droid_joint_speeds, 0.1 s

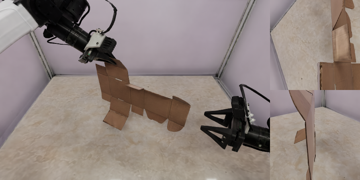R joints 18 30 12 8 -42 -7, 195 -219 212, 50 86 -13, 87 -50 0, 60. L joints -32 113 133 -74 37 88, 333 75 347, 7 -76 -65, -71 42 -56, 0. Camera -86 4 580, 76 0 -65, 0 -100 0

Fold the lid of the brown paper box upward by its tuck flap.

[0.75, 0.20, 0.04, 0.25, 0.88, 0.21, 0.36, 0.00, 0.00, 0.00, 0.00, 0.00, 0.00, 1.00]
